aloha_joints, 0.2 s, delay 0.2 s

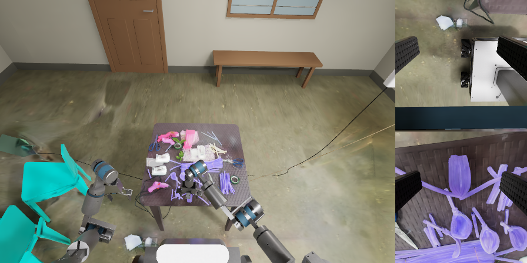R joints 161 -115 -124 -29 20 93 -136, 495 25 43, 12 1 -99, 11 99 2, 91. L joints -122 -80 110 -116 -31 140 -38, 412 396 181, 0 -2 -100, 1 -100 2, 93. Camera -52 4 1290, 66 -2 -75, 0 -100 2
[-2.130, -1.393, 1.912, -2.032, -0.548, 2.443, -0.658, 1.00, 2.802, -2.003, -2.160, -0.503, 0.355, 1.627, -2.371, 0.98]

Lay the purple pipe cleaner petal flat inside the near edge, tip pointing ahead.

[-2.130, -1.393, 1.912, -2.032, -0.548, 2.443, -0.658, 1.00, 2.815, -2.000, -2.149, -0.535, 0.356, 1.666, -2.358, 0.99]
